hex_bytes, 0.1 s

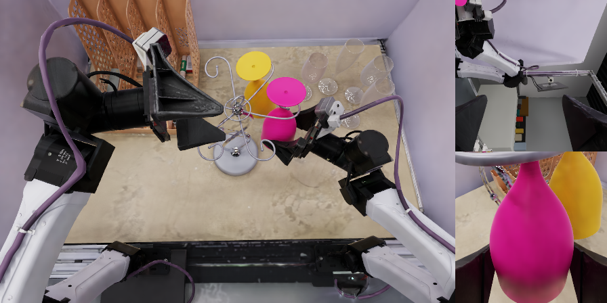R 112 564 239, -85 1 53, 52 14 84, 79. L -23 331 155, 99 -1 14, 0 -100 -2, 89. Camera 801, -1 95 31, 100 1 0

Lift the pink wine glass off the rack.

7F18047C37EB8067F894A800800800800800800000
